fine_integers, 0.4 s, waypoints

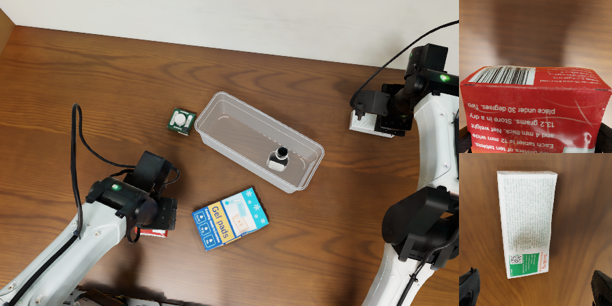R 551 -342 93, 28 -13 -95, 95 -8 29, 74. L 220 197 74, 3 3 -100, 3 -100 -3, 60. Camera 156 13 777, 33 4 -94, 13 -99 1
55131,-34162,9266,21084,19137,1689,7369,22013,19665,7375,-31076,-484,-501,6033

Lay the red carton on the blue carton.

55140,-34175,9275,21084,19137,1689,7408,26935,10620,8796,-29455,11535,-1061,5399
